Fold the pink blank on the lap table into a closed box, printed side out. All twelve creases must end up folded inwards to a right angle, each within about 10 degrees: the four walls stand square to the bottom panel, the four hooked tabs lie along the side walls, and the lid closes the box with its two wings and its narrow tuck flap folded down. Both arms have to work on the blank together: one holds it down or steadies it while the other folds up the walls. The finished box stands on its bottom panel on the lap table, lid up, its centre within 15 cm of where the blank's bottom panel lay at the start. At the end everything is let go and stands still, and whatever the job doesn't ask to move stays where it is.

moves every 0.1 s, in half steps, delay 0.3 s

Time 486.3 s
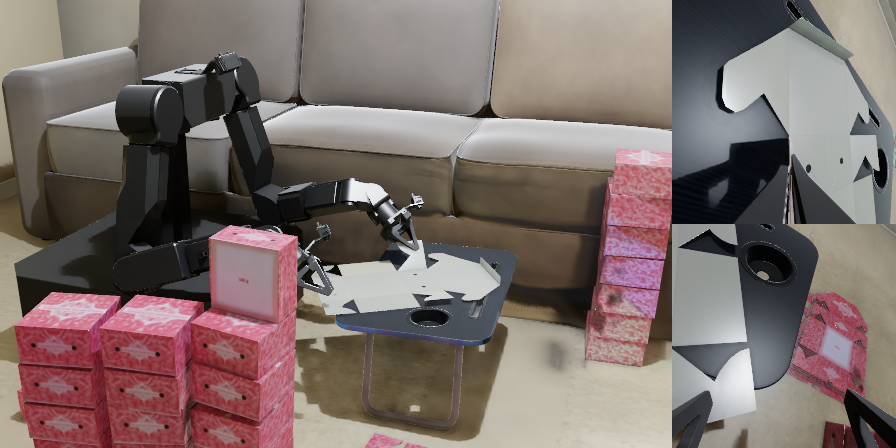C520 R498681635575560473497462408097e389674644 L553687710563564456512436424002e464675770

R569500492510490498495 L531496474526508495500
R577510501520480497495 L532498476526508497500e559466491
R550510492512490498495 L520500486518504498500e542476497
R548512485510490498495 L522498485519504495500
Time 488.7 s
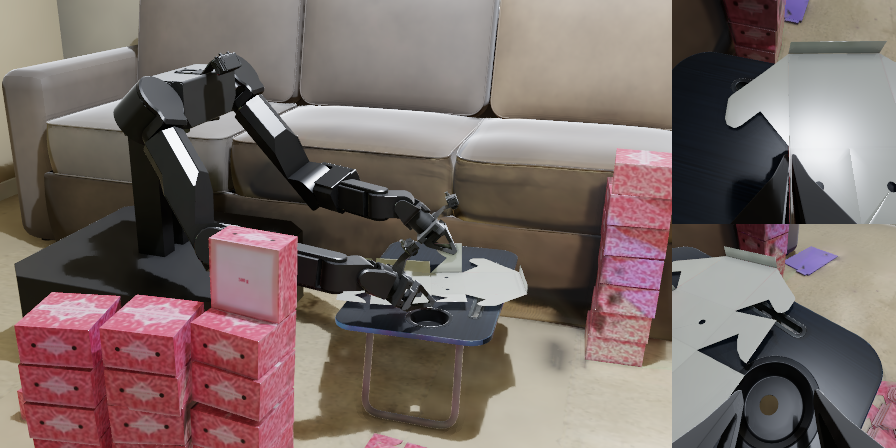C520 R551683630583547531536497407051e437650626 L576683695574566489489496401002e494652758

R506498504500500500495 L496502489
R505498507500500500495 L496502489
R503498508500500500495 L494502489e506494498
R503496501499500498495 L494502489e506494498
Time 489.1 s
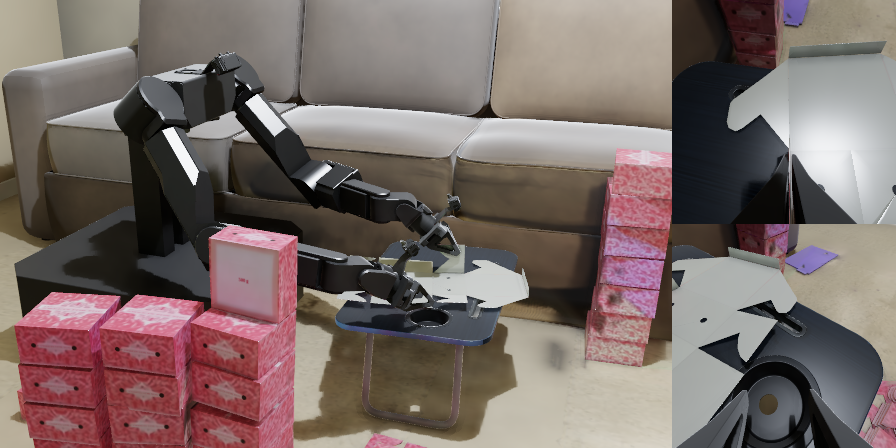C520 R551683630582548531537497407044e437650626 L577683694575565491488501401002e495650756

R500496500499500498495 L497498491
R499498498500500500495 L499498496
R499498498500500500495
R499500498500500500495
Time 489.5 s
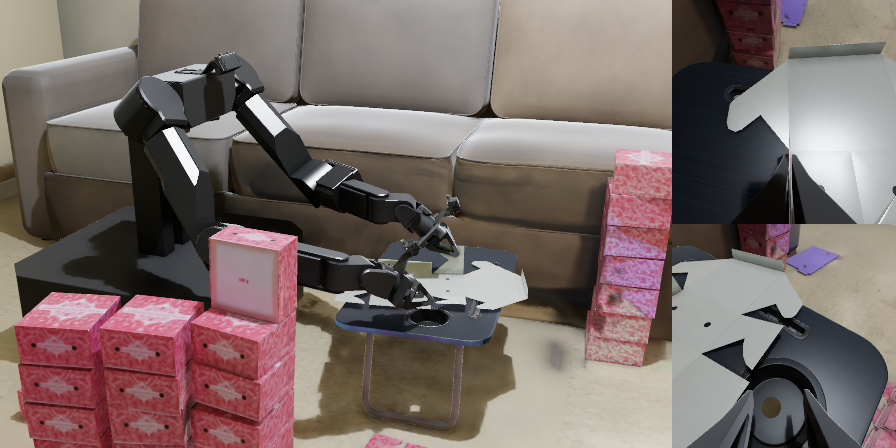C520 R551683631582548531537497407035e437650627 L577683693576565491487502401002e496649756

R499498498500500500495
R499500498500500500495
R499500498500500500495
R499500498500500500495
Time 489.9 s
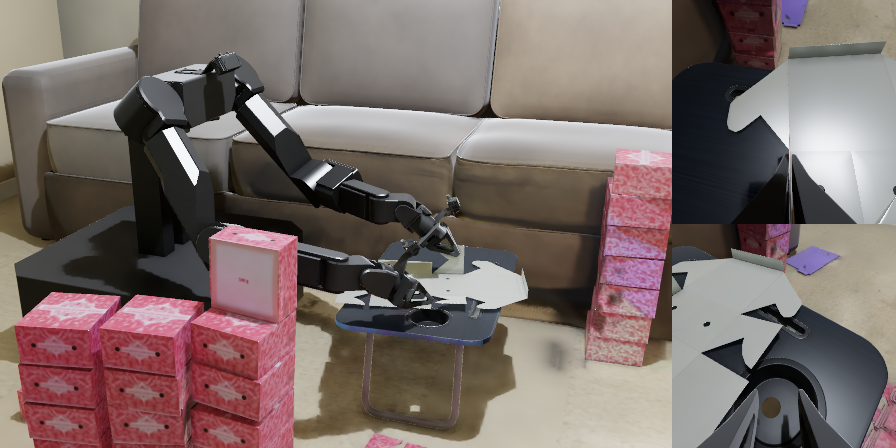C520 R551683631582548531537497407027e437650627 L577683693576565491487502401002e496649756

R501498497500500500495
R499500498500500500495
R501498497500500500495
R499500498500500500495
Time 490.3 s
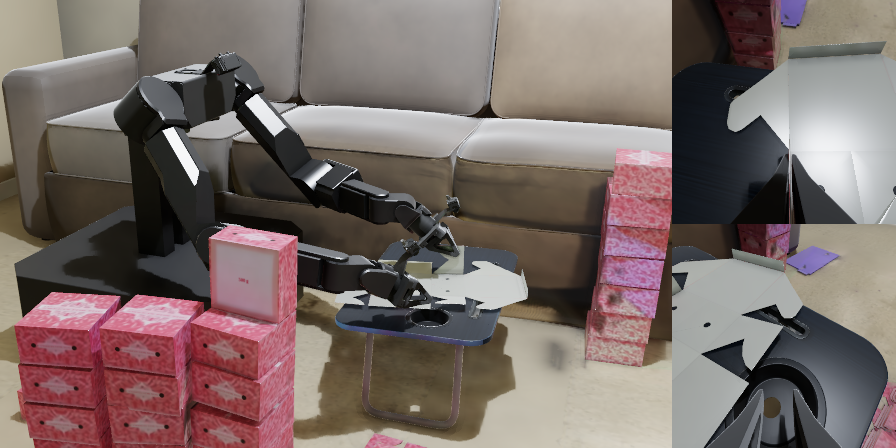C520 R551683631582548531537497407020e437650627 L577683692576565491487502401002e496649756

R499500498500500500495
R499502498500500500495
R499500498500500500495
R499502498500500500495
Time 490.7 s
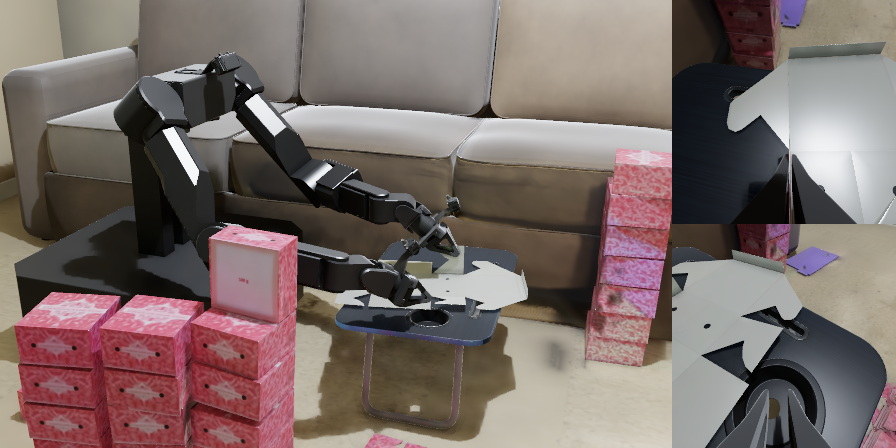C520 R551683631582548531537497407013e437650627 L577683692576565491487502401002e496649755

R499502498500500500495
hold
hold
hold
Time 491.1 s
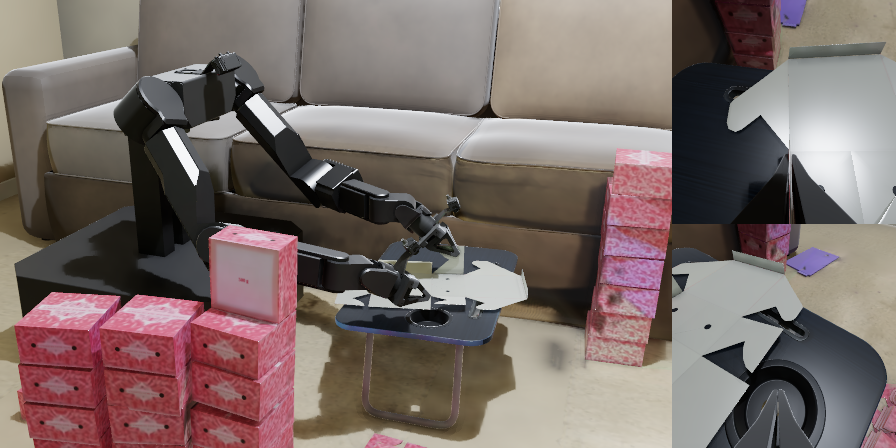C520 R552683631582547531537497407000e437650627 L577683692576565491487502401002e496649755

R500502500500500500508
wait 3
R521518510
R540536517
R552550530
R552556543502498506500
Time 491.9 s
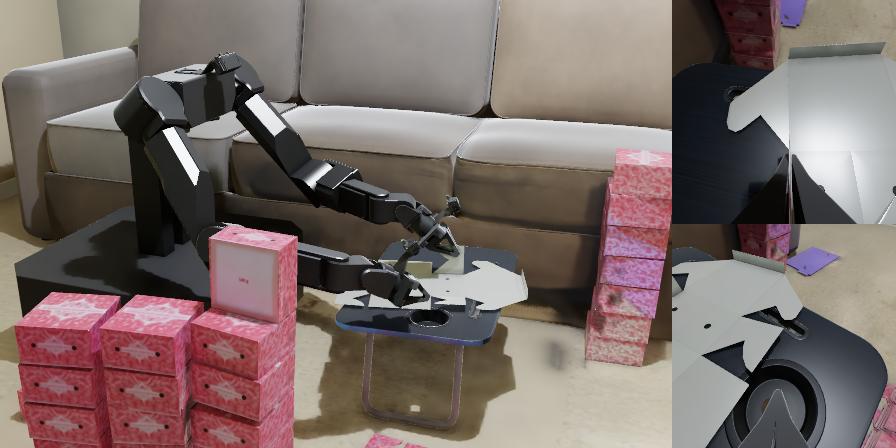C520 R552684630583546531537495407000e441648628 L577683692576565491487502401002e496649755

R537544542503498508500
R522528537503500509500
R517518534
R521512539
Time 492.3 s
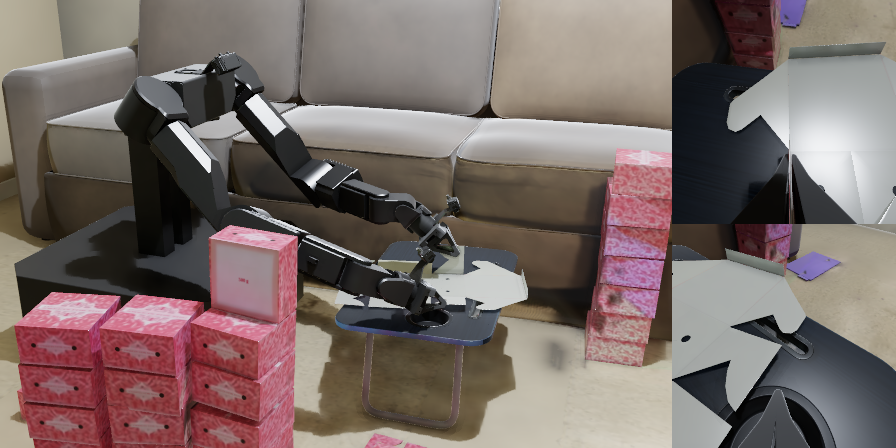C520 R562689635583546532538495408000e451641630 L577683692576565491487502401002e496649755

R518492544
R512476545
R509462548504498492500
R503468548502496493500 L499500496
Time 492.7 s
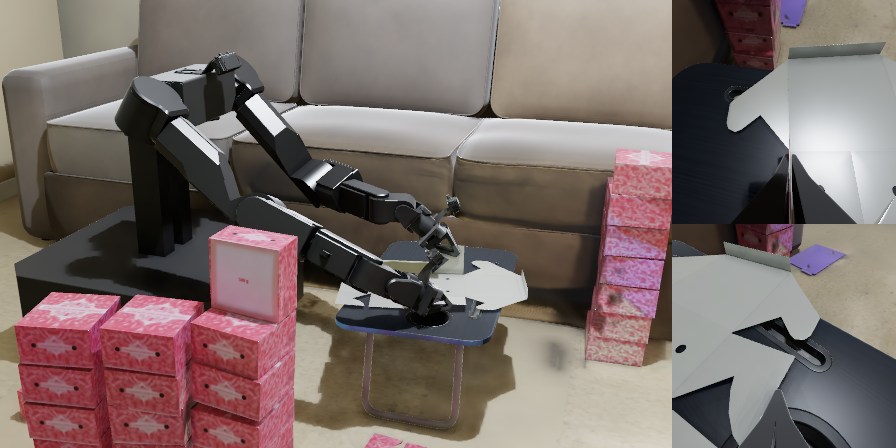C520 R566692639582549530537497407000e458637634 L577683692576565491487502401002e496649756

R498472554502496495500 L497500492
R499472560 L495502493
R501480566 L495502493
R504486569503496497500 L496502495
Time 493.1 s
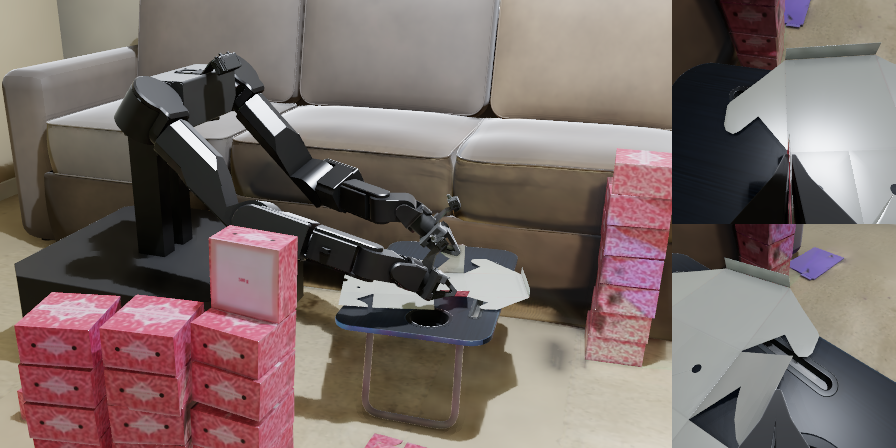C520 R568684644582549529536495407000e455642636 L577683694576565492488502401002e496649756

R501496561504496499500 L497502497
R499498545506496498500 L501502504
R473498514500502506500 L503502508
R450496497497504514500 L503502508
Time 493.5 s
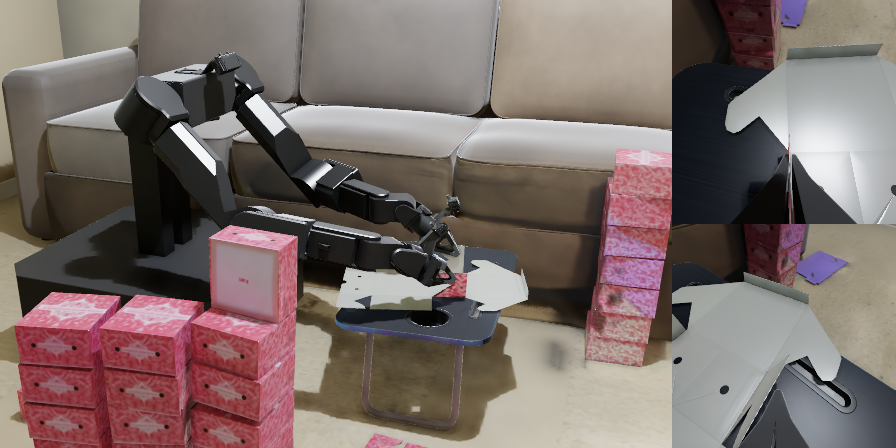C520 R569681653582549530537495407000e453647639 L576683692576565491487501401002e496649755

R440490499497504510500 L503502508
R437490485493506511500 L502502506
R435492496493510511500
R435498515495512510500
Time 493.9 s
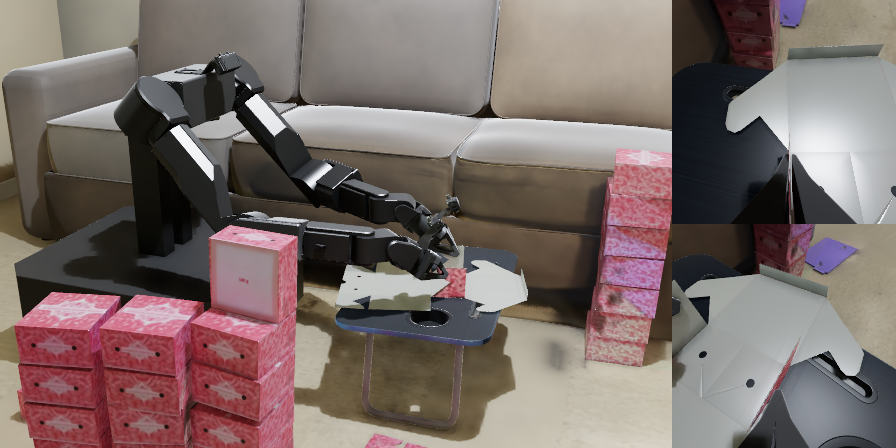C520 R562681656577558529537498407000e448653641 L576683692576565491487501401002e496649755

R434506541498508511500
R436510551498506511500
R461500551
R462504552501504504500
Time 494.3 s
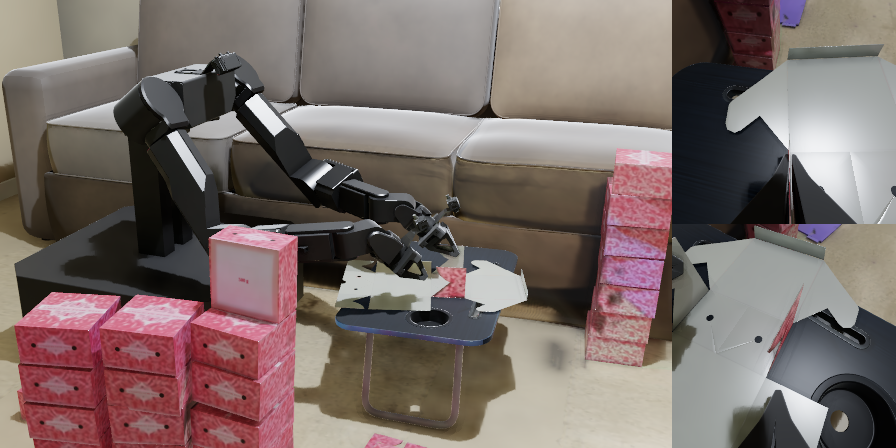C520 R551682654571567519530496405000e440660643 L576683692576565491487501401002e496649755

R451516546498508511500
R455516553500502506500
R465522549501496508500
R471524538498494511500
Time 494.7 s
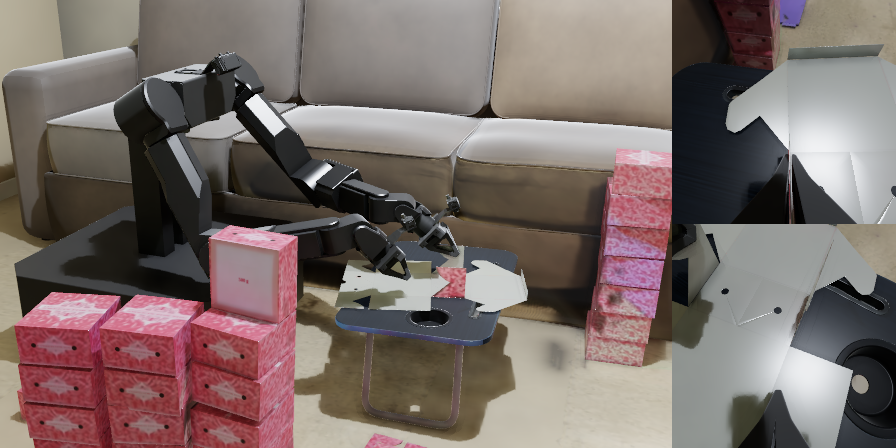C520 R541685661566574513524496403000e433667649 L576683692576565491487501401002e496649755

R473524536497492510500
R473524537499492509500
R481516528501496504500
R487512524
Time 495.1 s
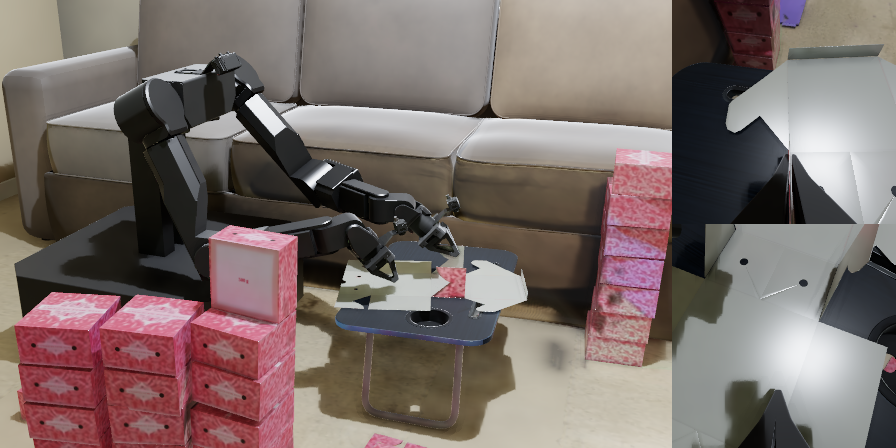C520 R536689666560579513527496404000e431669652 L576683692576565491487501401002e496649755

R487516522
R486520524
R487520524
R489514521
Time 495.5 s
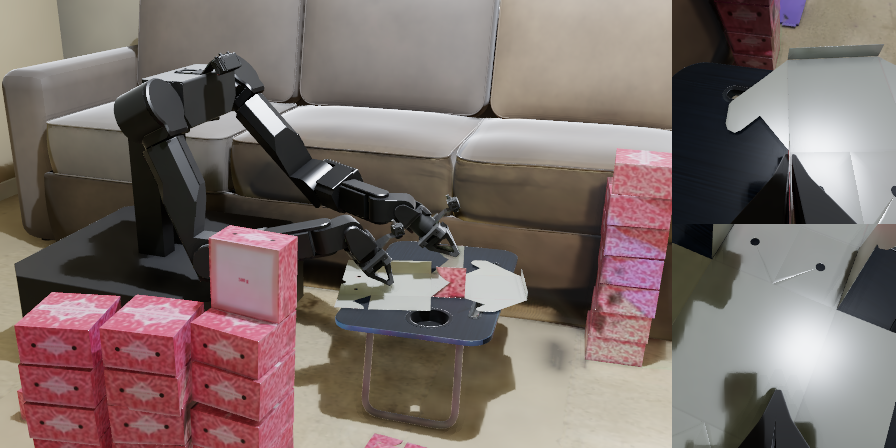C520 R534692668558580514528496404000e429670653 L576683692576565491487501401002e496649755

R490516519
R491522516
R491522516e494504500
R488518515e494502500
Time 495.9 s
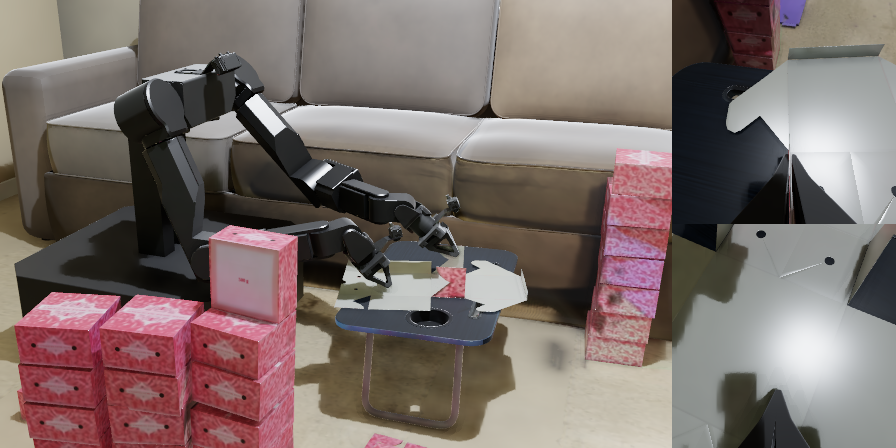C520 R533693669559580514529496404000e429671653 L576683692576565491487501401002e496649755

R486518509
R487516500
R489516500
R489516500
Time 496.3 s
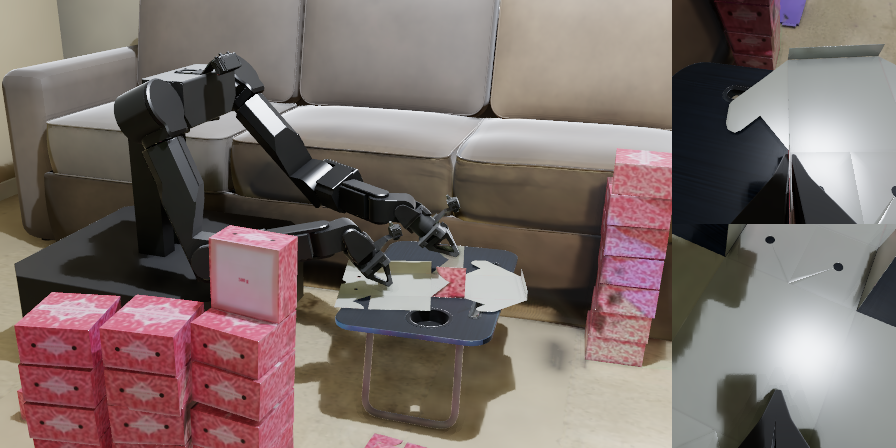C520 R534694671559579515529496405000e429671653 L576683692576565491487501401002e496649755

R489514500
R493510498
R497504497
hold
hold
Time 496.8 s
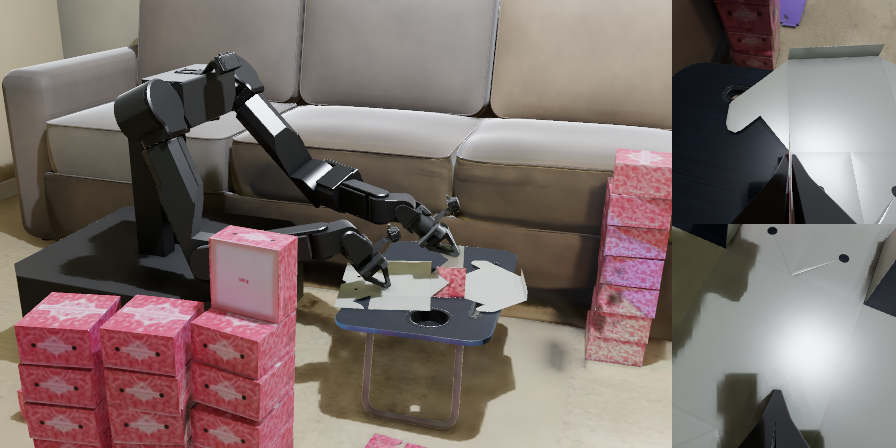C520 R532695672559580515529497404000e428671654 L576683692576565491487501401002e496649755

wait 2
R499504498
R499508498
R497508499
R497506499
R497506499
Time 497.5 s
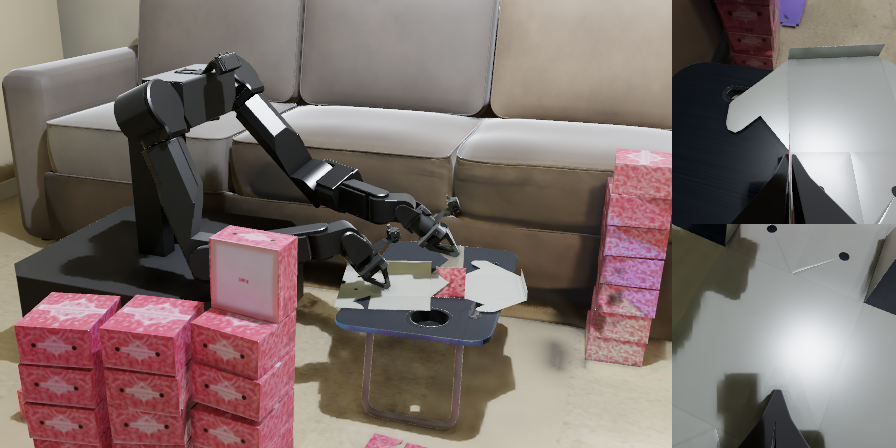C520 R533695672559579515529497404000e428671654 L576683692576565491487501401002e496649755

R497506499
R497506499
R497506499
R497506499
R497506499
R497506499
R498506501
R497506499
R498506501
R497506499
R498504501 L491492503
R498504501 L481484505501498502500
R498504501 L464474500499500503500
R498506501 L452470496499502503500
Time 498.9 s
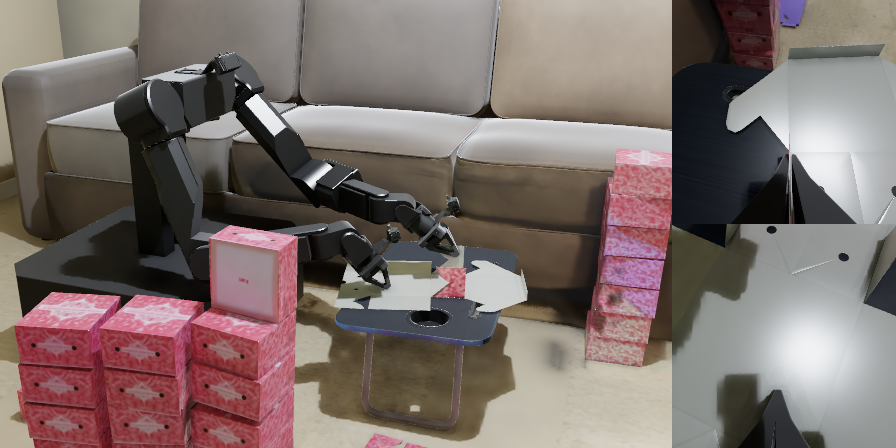C520 R533696672559579515529497404000e427671654 L576683692575565491487502401002e496649756

R497504499 L437476496497502503500
R497504499 L428482495495502504500
R497504499 L421496495496504506500
R497504499 L424508496496506506500
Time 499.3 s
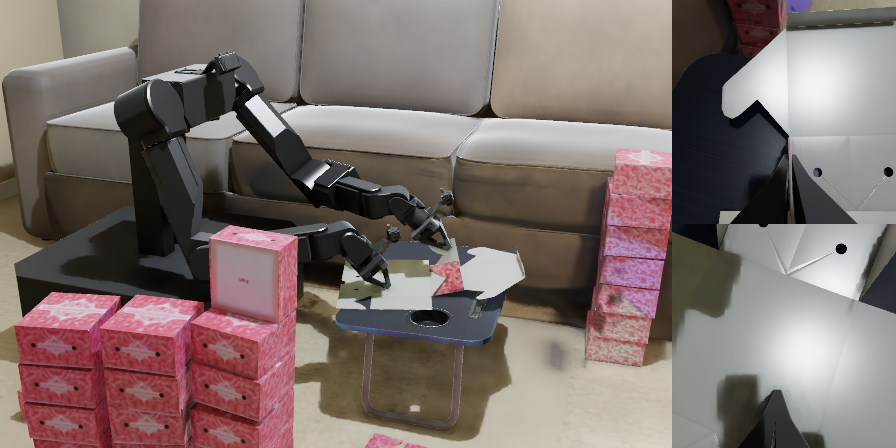C520 R533695672559579516529497404000e427671654 L570679694573568495491502400003e496651758

L447510494498506505500
R498504501 L453520494498506505500
R497504499 L454524496500504504500
L450530497500504506500
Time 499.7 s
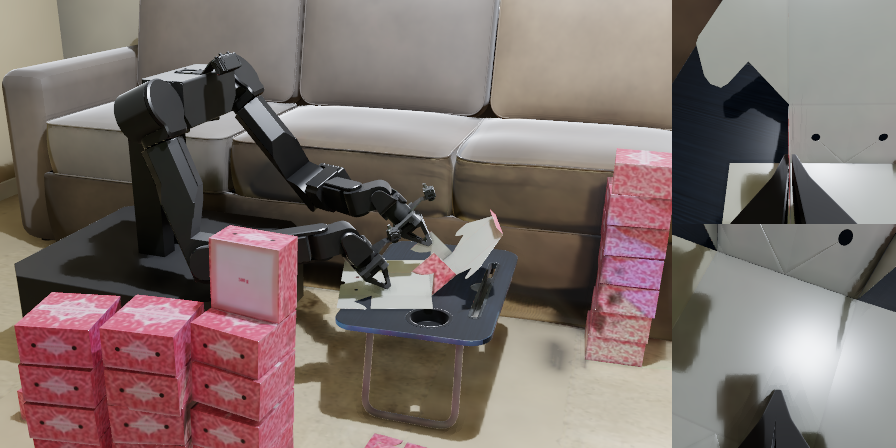C520 R533696672559579516529497404000e427671654 L558677696570571494492499400002e493655762

L462526495500504506500
L467526497500504506500
L467530497500502506500
L467532497500504506500
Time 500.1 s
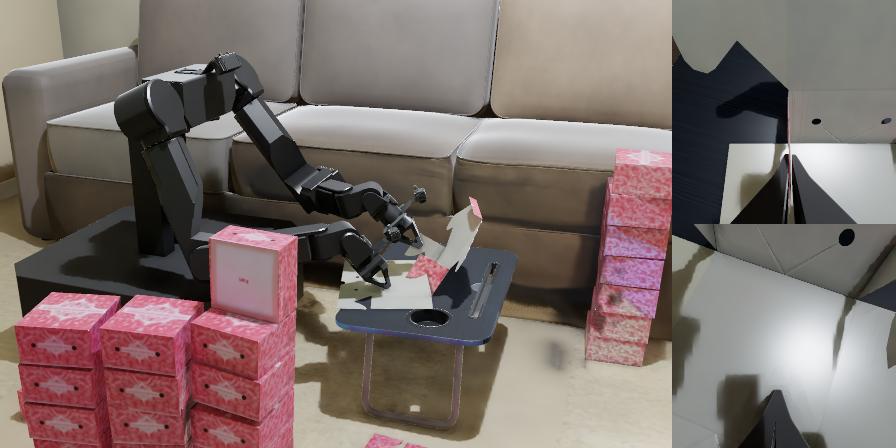C520 R533696672559579516529497404000e427671654 L553679696570571493492498400002e491657764

L468532499501504508500
L472530500501502508500
L471532498500502506500
L472532500502504506500
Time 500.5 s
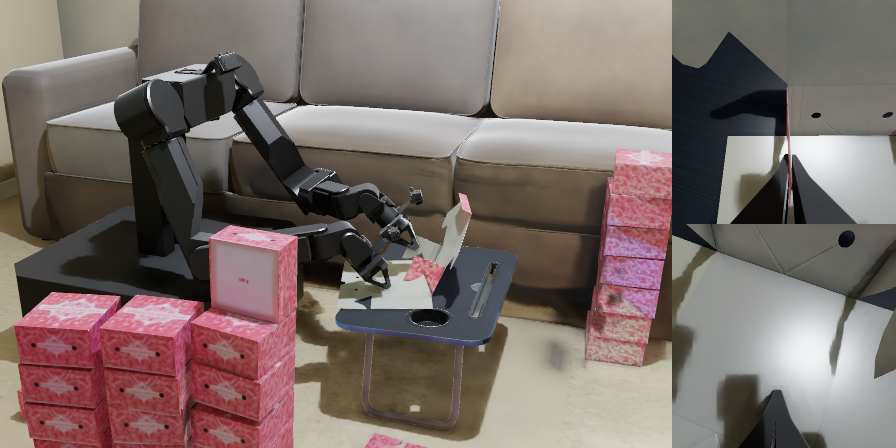C520 R533696672559579516529497404000e427671654 L551680696570571492492497400002e489658764

L471536502503502508500
L472534500501502508500
L475532501503504508500
L480530503503502508500
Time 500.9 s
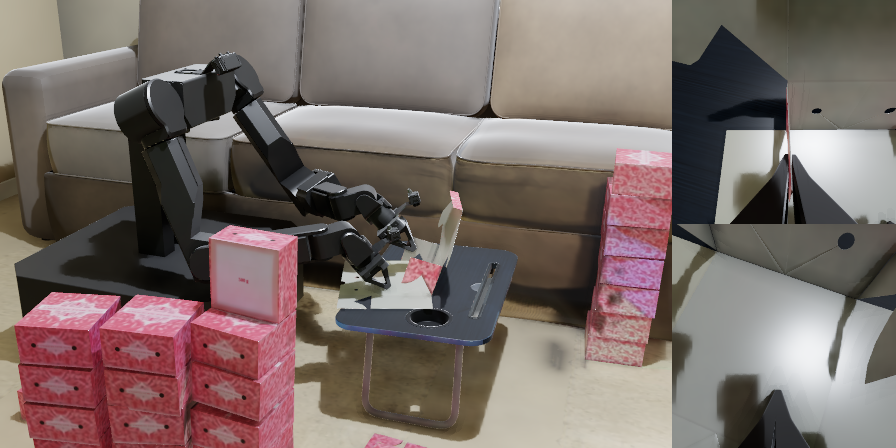C520 R533696672559579516529497404000e427671654 L550681696569572492492497400002e488659765

L478528499503502508500
L480528499503502508500
L481528501503502508500
L484524502502502506500
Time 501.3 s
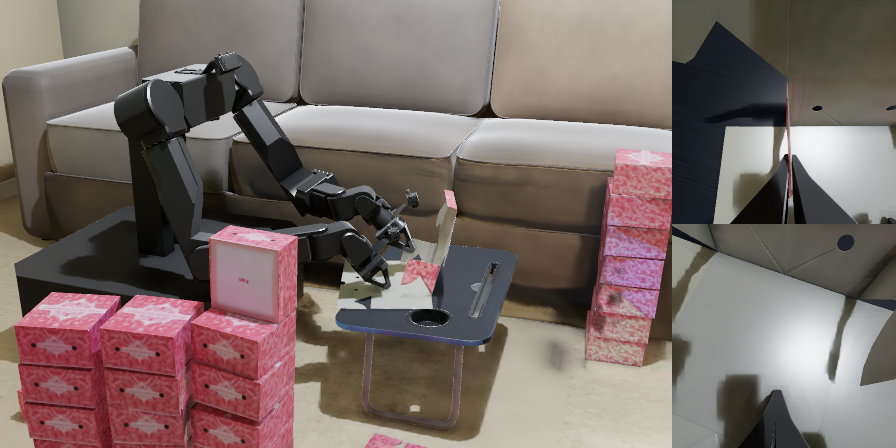C520 R533696672559579516529497404000e427671654 L549682696569572492492496400002e488660765

L485522501502502506500
L487520500502502506500
L487518500
L487518500
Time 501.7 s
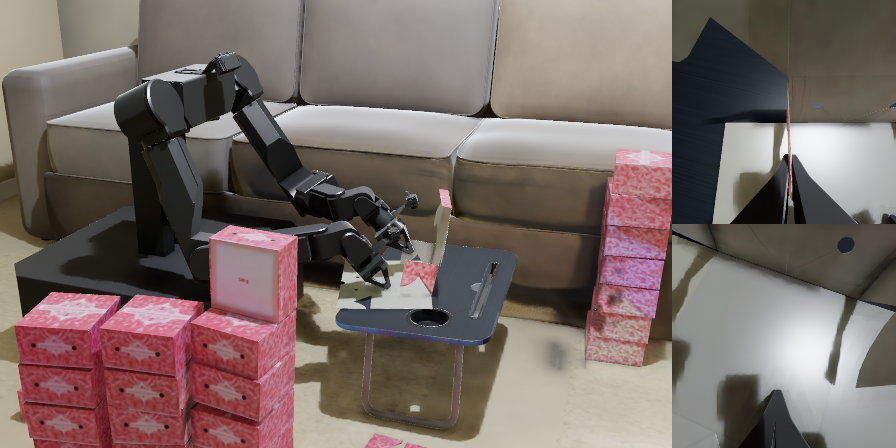C520 R533696672559579516529497404000e427671654 L548683696568572492491497400003e487660765

L492514501
L496510500
L497506499
hold
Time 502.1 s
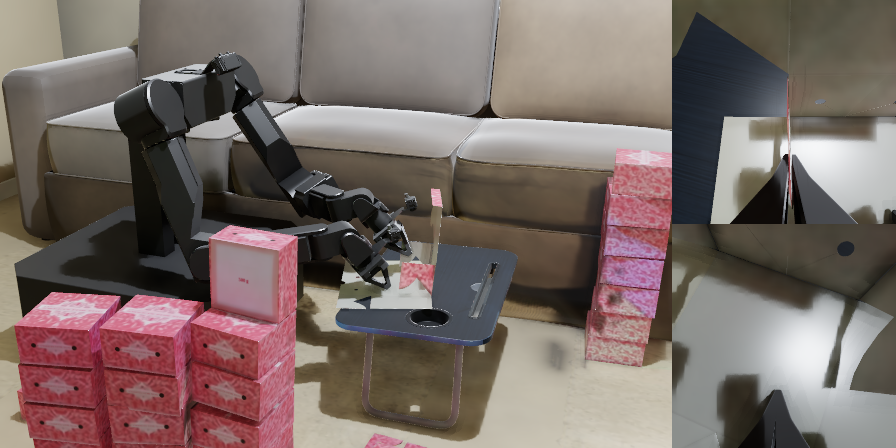C520 R533696672559579516529497404000e427671654 L547684696567573492491497400003e487660765

hold
hold
hold
hold
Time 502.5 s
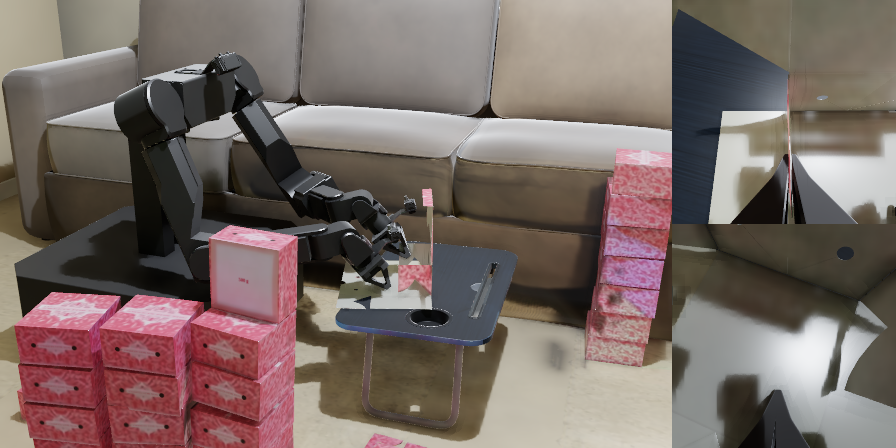C520 R533696672559579516529497404000e427671654 L546686696566574492490497400002e487661765

hold
L503498501
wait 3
R500498500501500502490 L503498501500500500490
R500494500
R484468497501498497500
R470442494502496493500
R478438491501498487500
R488416490501500480500 L501496504487498500499
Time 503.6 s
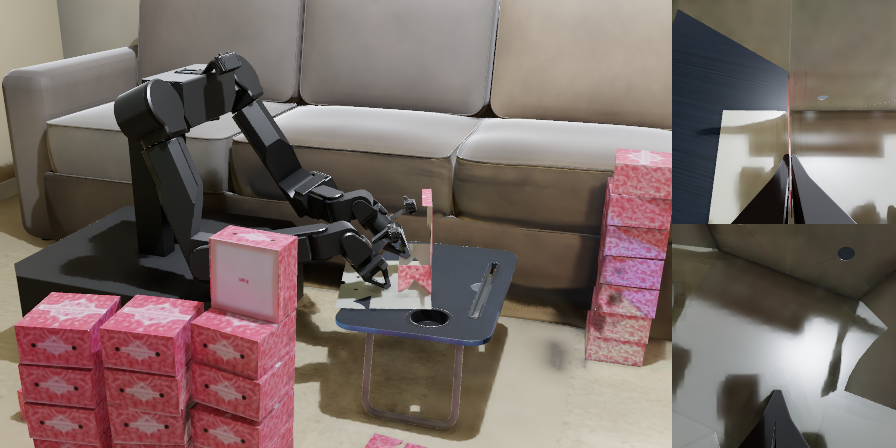C520 R531696672557581516529498404000e426672653 L546686696566574491490498401002e487661765

R489392500504496477500 L503494508477500502499
R496400500502496476500 L497496510481500501499
R511422500501498478500 L495496515475500501499
R518440508500498483500 L497496516465500502499
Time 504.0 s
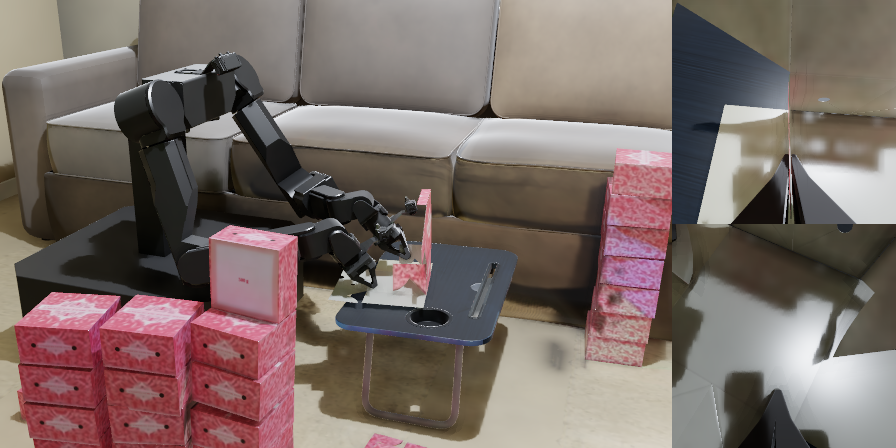C520 R522691670557580518530500405000e420673652 L547686696565574486490491401002e485662766

R519448512501498485500 L499496526463498503499
R517448513501498487500 L501496525465498502499
R517454511502498489500 L501496525469498503499
R517462511502498489500 L500498523474498503499
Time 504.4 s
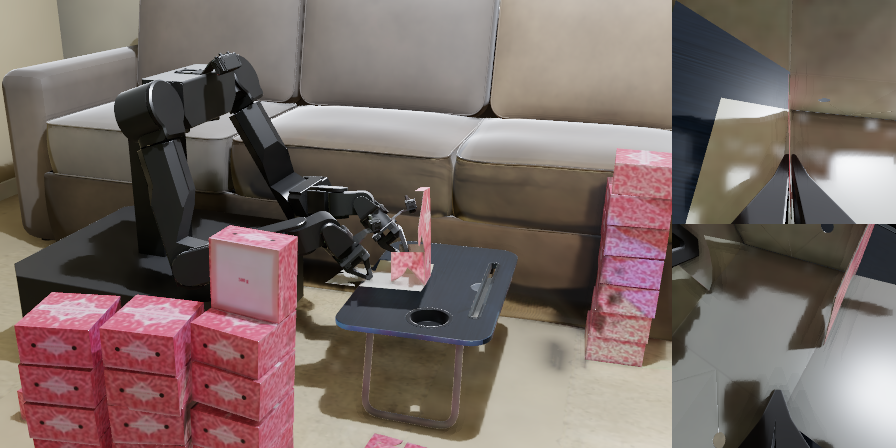C520 R522687668560578517530498405000e418674651 L546687697564572472489473404002e479666771

R515472505502500493500 L502494516492496501499
R510482503e509494490 L499492509508496497499
R508486505e507494491 L500488496523498494499
R506488504 L501486487532500495499
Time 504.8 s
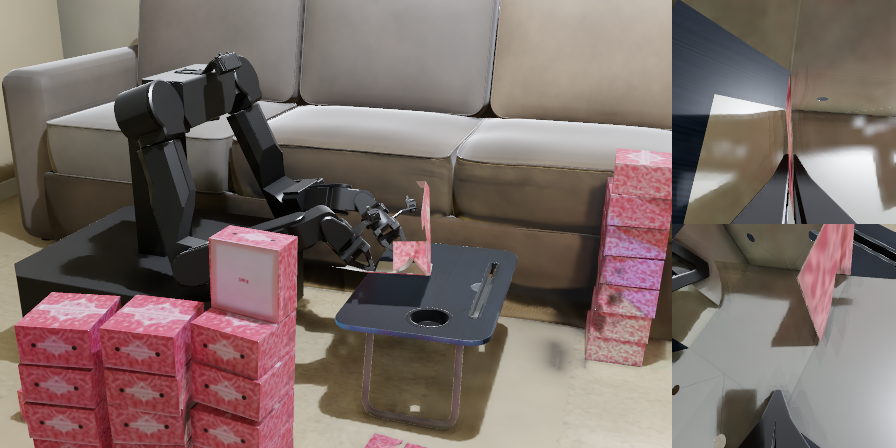C520 R523683669564575518531497405000e418673651 L546687699562567459489456411002e473670775

R511498502497498499500 L502488478532502495499
R518508502 L504490482530502493499
R518514504497500503500 L503492486523502494499
R510508505 L503492490513502495499
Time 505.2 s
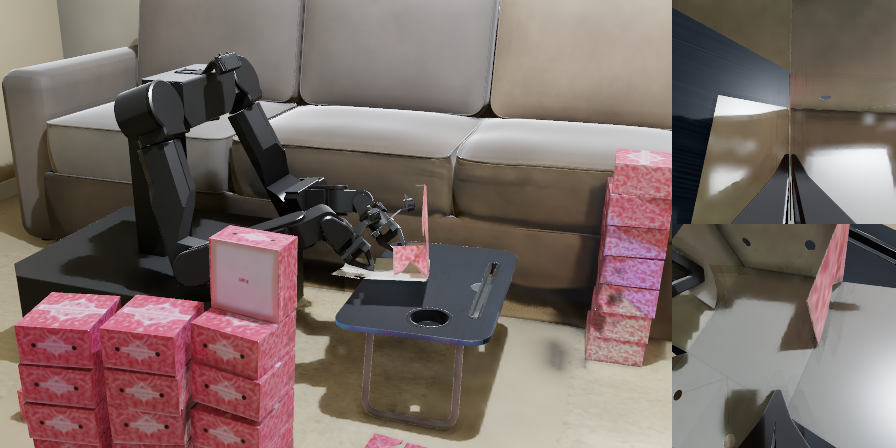C520 R523683670563575518530498405000e419673651 L546687700563572472491472405002e477668773

R514502508 L503492490509500497499
R514502510 L503492490512500498499
R514504510500500500500 L502492489512502498499
R516504513501498502500 L502494489511502496499
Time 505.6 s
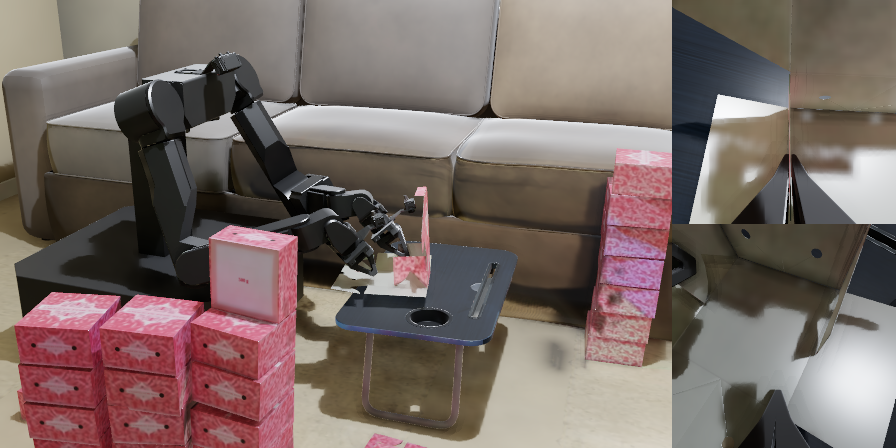C520 R524686669561577517530497405000e421673650 L546687699565574484490487401002e483664769

R518502515 L500494489513500495499
R516498515 L500494489509500497499
R511494517 L501494491
R511490517 L500494494
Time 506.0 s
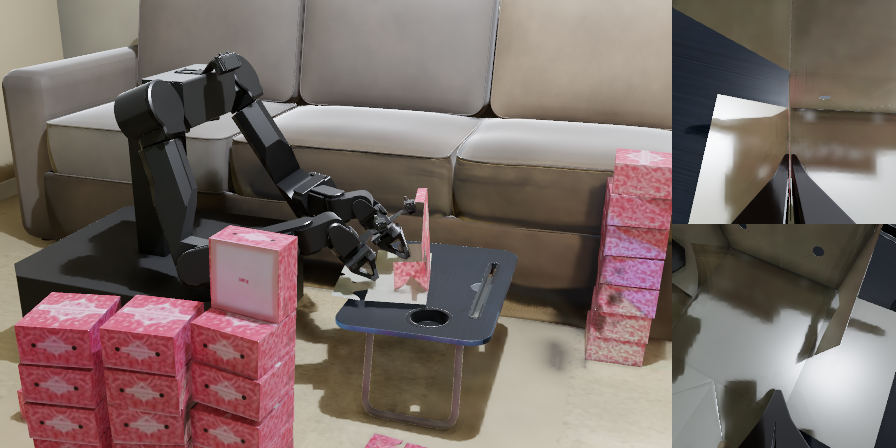C520 R525689669560579516530496405000e421672650 L546687698566575490490495401002e486662767

R511488517 L500494494
R511488517 L500494494
R511488517 L500496494
R509490512 L500496494
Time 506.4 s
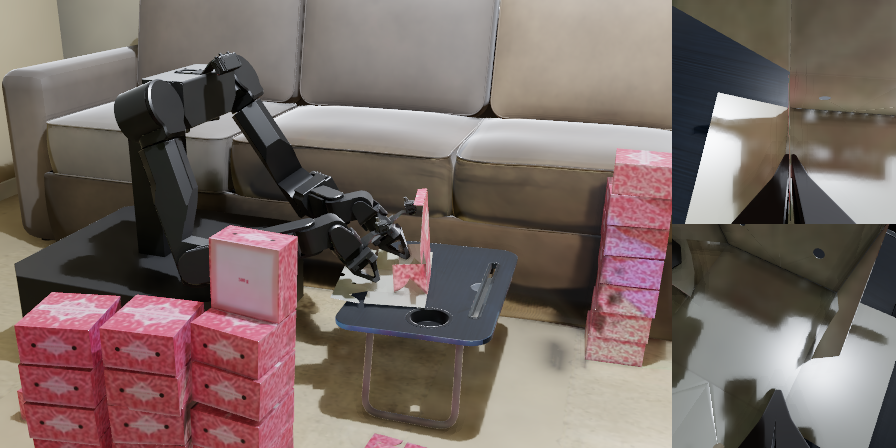C520 R526690669559579516530497405000e422672650 L546687697566575492491497400002e487661766

R504494505 L499496496
L499496498
L501496497
L501496497
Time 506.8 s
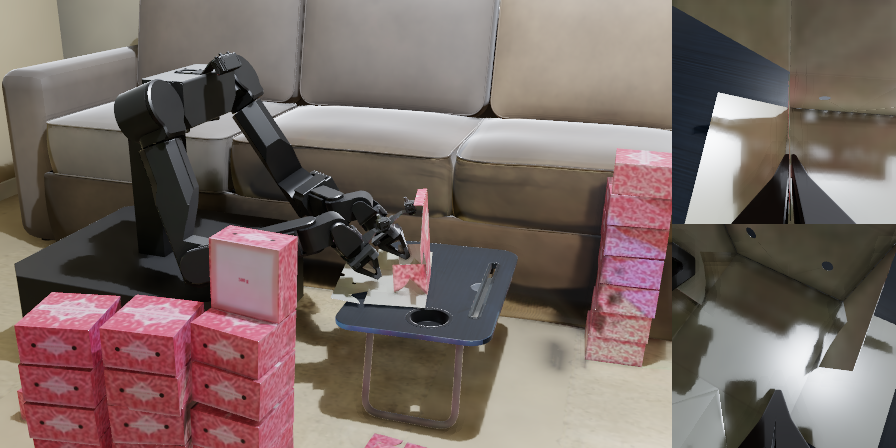C520 R527689671560578517531497405000e423672651 L546687697566575492491498400002e487661766

L501496497
hold
hold
hold
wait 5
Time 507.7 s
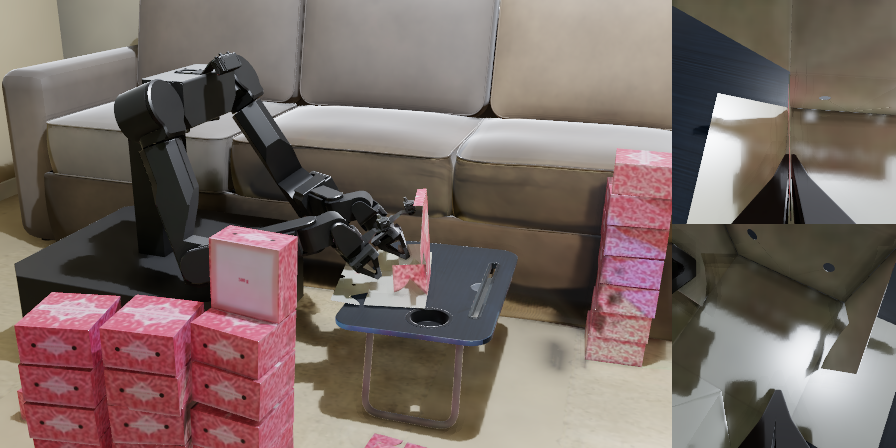C520 R527689671560578517531497405000e423672651 L546687697566575492491498400002e487661765

hold
hold
hold
R506512500499502503500
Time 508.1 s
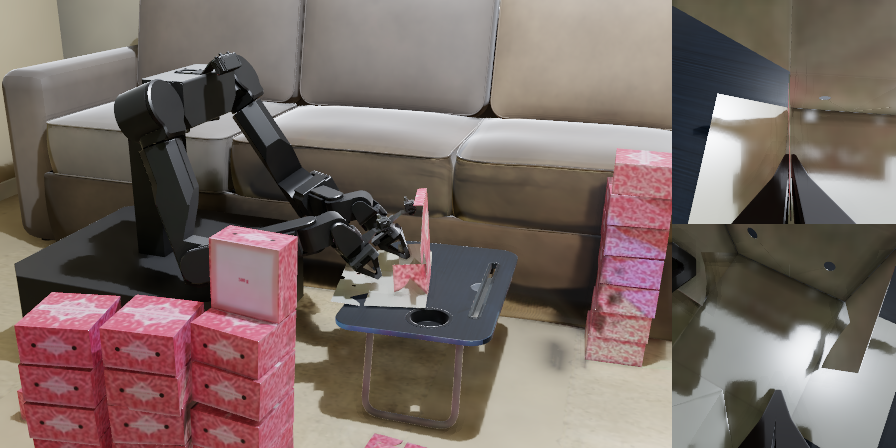C520 R527689671560578517531497405000e424672651 L546686697566574492491498400002e487661765

R515522501498504505500
R516530503498502507500
R511532502500502506500
R508530497498502507500
R503520497
R501516497
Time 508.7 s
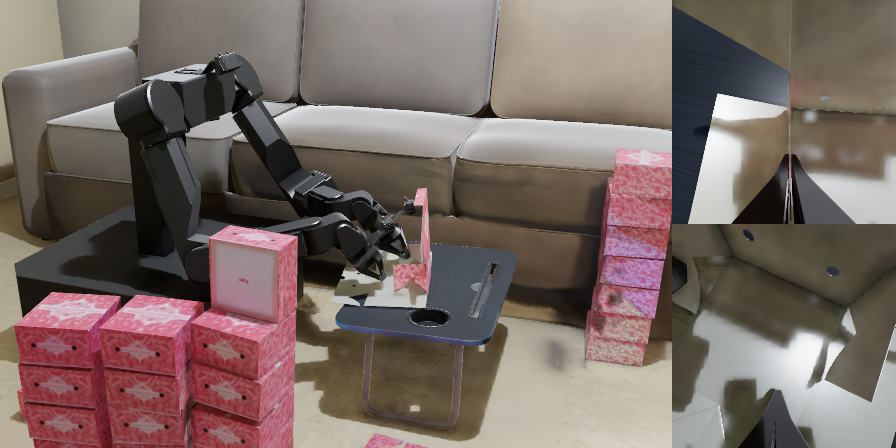C520 R530691672560579516530497405000e426671652 L546686697566574492491498400002e487661765

R500518496
R497520497
R497522497
R497524497
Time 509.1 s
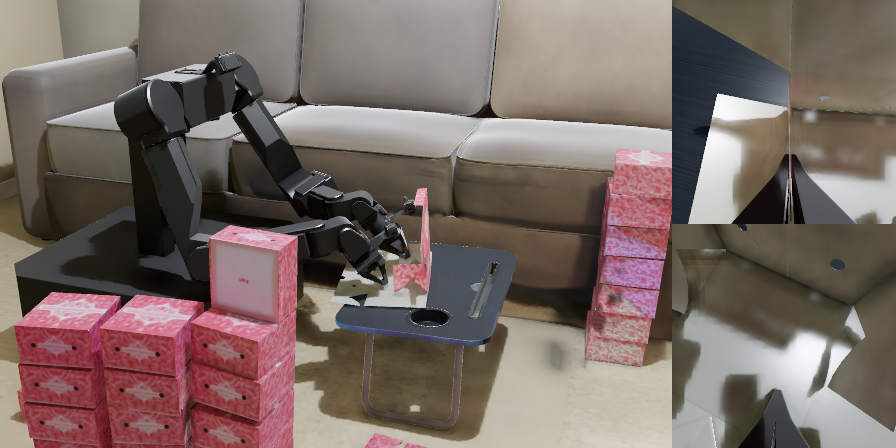C520 R531693672559579516529497404000e427671652 L546686697566574492491498400002e487661765

R495522498
R495518498
R495514498
R495514498
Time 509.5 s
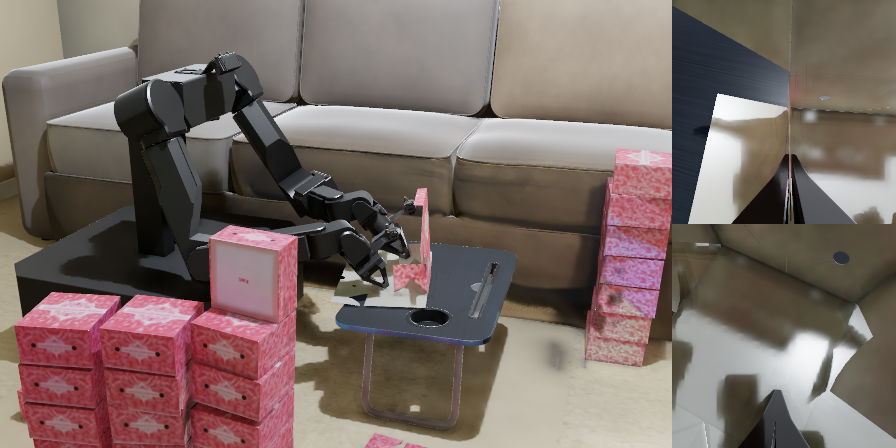C520 R532695672559579515529497404000e427671652 L546686697566574492491498400002e487661765

R495514498
R493514498
R495514498
R495512498
R495512498
R495510498
R497510497
R497508497
R497508497
R497510497
R497508497
R497508497
R497508497
R497508497
R497508497
R497508497
R497508497
R497508497 L503496501501500508499
R497508497 L504492500504500516499
R497506497 L509490501504500516499
R497506497 L509494501503502514499
